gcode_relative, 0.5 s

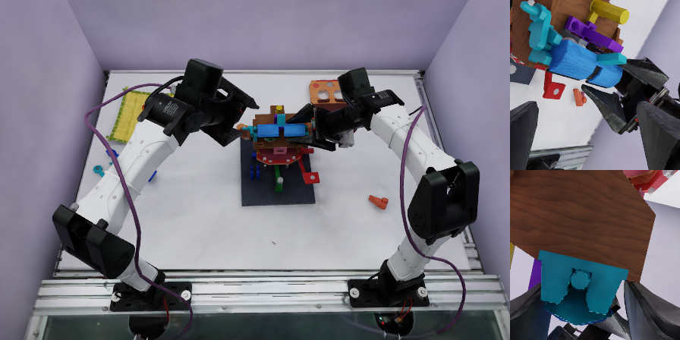R 361 -60 216, 16 69 -70, -97 -2 -24, 48. L 342 62 299, 60 -39 -69, 49 -51 71, 72. Camera -164 54 954, 49 -2 -87, -2 -100 1

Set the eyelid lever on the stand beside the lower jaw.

T1 G91 G1 X-6.2 Y-7.2 Z6.5 A-0.2 B0.6 C0.5 S48.4
T2 G91 G1 X31.6 Y78.3 Z-68.8 A12.4 B10.1 C7.5 S25.9
